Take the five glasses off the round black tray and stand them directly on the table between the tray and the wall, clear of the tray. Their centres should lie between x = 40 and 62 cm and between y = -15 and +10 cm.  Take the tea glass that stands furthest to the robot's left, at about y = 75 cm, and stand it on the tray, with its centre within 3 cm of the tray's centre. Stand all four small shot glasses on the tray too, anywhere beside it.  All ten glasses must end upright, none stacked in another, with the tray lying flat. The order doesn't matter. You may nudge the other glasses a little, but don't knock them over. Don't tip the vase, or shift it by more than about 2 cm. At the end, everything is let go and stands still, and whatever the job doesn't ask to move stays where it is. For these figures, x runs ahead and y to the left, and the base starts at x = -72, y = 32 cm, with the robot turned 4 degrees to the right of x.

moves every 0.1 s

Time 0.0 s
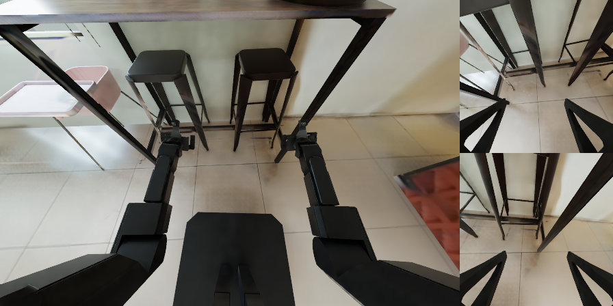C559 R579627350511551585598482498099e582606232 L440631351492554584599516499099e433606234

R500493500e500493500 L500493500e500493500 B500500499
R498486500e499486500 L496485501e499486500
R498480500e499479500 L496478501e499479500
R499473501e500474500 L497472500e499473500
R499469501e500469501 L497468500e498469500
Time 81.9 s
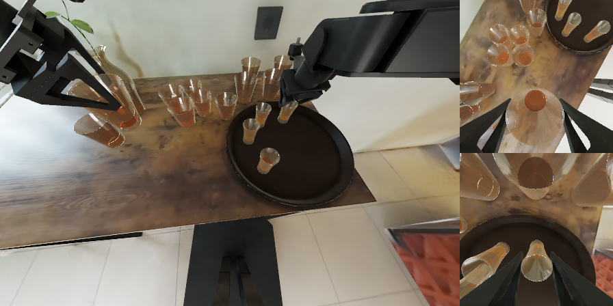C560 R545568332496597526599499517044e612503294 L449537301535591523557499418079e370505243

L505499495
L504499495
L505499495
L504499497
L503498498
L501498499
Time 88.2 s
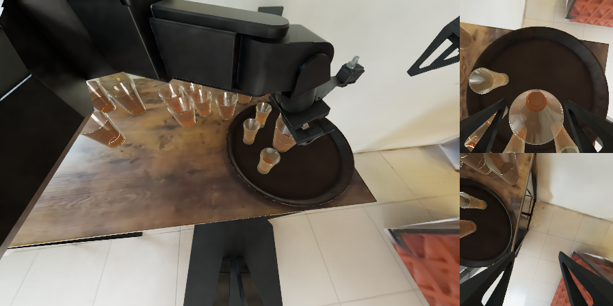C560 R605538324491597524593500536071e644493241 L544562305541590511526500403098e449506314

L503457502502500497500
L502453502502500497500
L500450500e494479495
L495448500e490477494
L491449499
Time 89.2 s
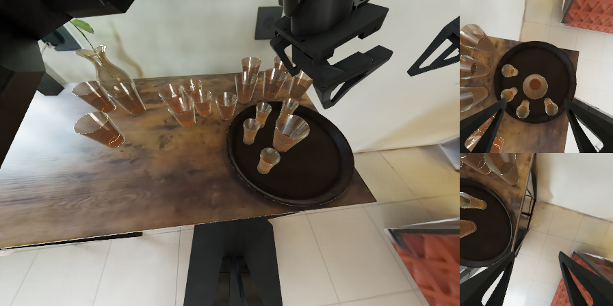C560 R605538324491597524593500536071e644493241 L537535303541591509526498404098e440492310

L494497498503501502500
L497499497
L497500496
L497499496
L497499497
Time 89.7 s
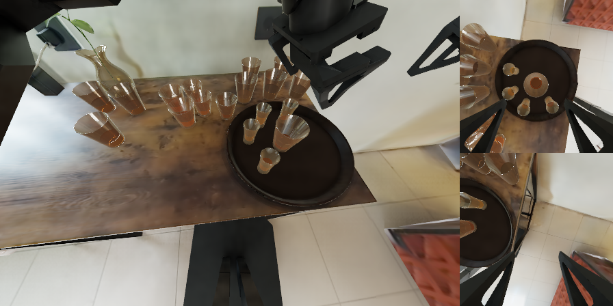C560 R605538324491597524593500536071e644493241 L536535303540591510526499403098e440490309

L498498498
L498498500
L499498500
hold
hold
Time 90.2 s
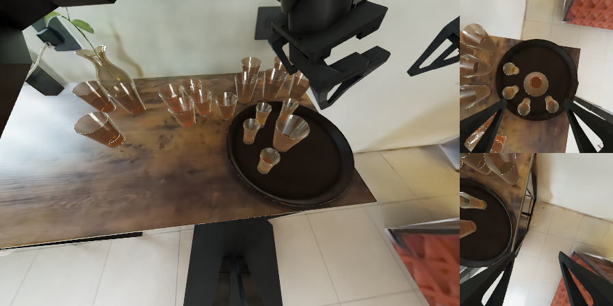C560 R605538324491597524593500536071e644493241 L536535302540591510525500403098e439489309

hold
hold
hold
hold
hold
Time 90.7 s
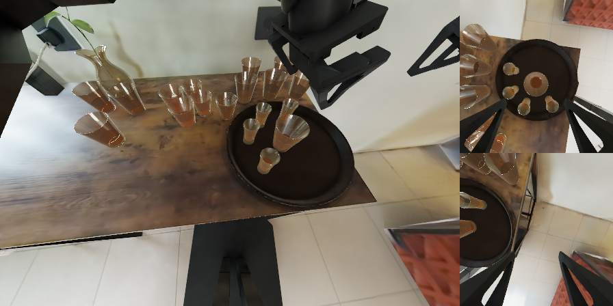C560 R605538324491597524593500536071e644493241 L536534302540591510525500403098e439489309

hold
hold
hold
hold
hold
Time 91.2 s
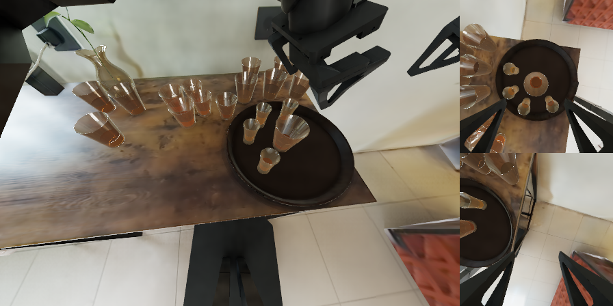C560 R605538324491597524593500536071e644493241 L536534302540591510525500403098e439489309

done
